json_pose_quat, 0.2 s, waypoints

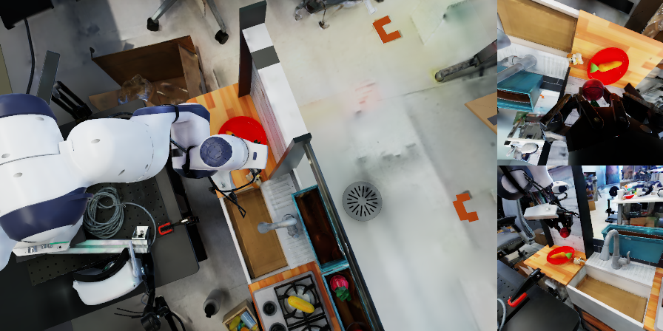R 605 16 302, 28 10 -95, -32 95 0, 50. Camera 534 -187 1388, 5 16 -99, 95 -31 0
{"arm": {"position": [0.605, 0.016, 0.302], "rotation": [0.150, -0.161, 0.975, 0.025], "gripper": 0.050}}

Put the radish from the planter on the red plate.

{"arm": {"position": [0.615, 0.038, 0.281], "rotation": [0.151, -0.168, 0.974, 0.026], "gripper": 0.010}}
